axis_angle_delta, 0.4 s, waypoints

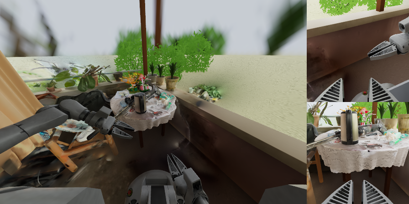R 158 -73 97, 92 28 -28, 29 -96 0, 15. L 233 159 215, -3 -86 -50, -100 4 0, 44. Base. Camera -115 26 625, 87 0 -50, 0 -100 0

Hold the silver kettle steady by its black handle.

right position: 0.0 0.0 0.0; gripper: 1.4
left gripper: 4.4
base: 1.9 -0.4 1.1
